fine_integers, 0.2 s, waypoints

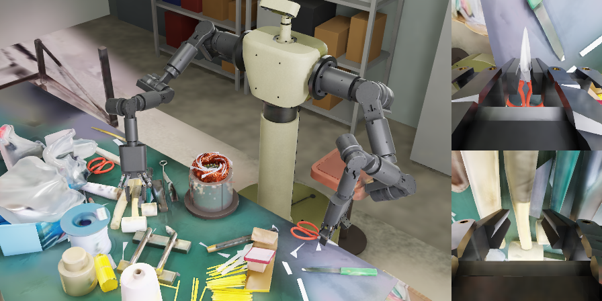R 627 -183 44, 24 25 -94, -73 68 0, 44. L 379 484 91, 0 -17 -99, 100 3 -1, 14. Camera 1495 1055 1265, -61 -55 -56, -67 74 0
62739,-18303,4437,-11242,25708,1985,4445,37872,48408,9142,21008,21704,-1814,1381

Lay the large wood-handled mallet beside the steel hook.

62801,-18322,3312,-11148,25761,1988,4648,37814,48379,6593,21246,21771,-1396,0
